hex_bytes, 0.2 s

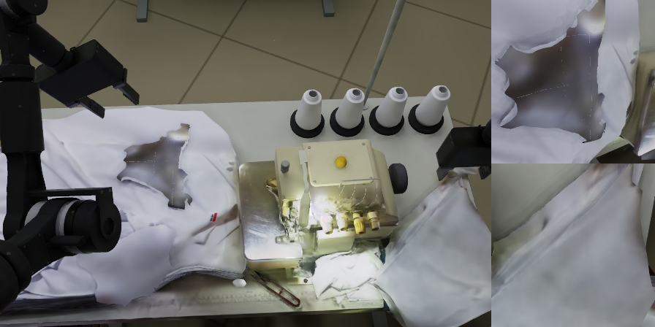R 436 867 442, 0 100 1, 100 0 4, 80. L -257 794 558, 46 89 -1, 89 -46 7, 80. Camera 1032, 0 88 47, 100 0 0

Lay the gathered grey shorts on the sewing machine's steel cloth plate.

8008008008008008000007F383180D7FD7FA80802D
